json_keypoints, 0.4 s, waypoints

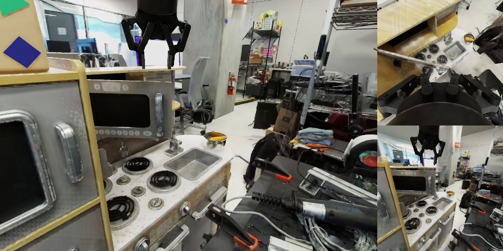R 557 107 457, 36 -25 -90, -56 -83 0, 51. Camera 198 403 473, 61 -71 -35, -75 -66 3
{"arm": {"points": [513.9, 136.9, 565.2, 576.8, 136.7, 457.0, 536.8, 78.0, 457.2]}}

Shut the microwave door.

{"arm": {"points": [544.8, 180.7, 546.0, 608.1, 180.8, 438.0, 568.0, 121.7, 438.1]}}
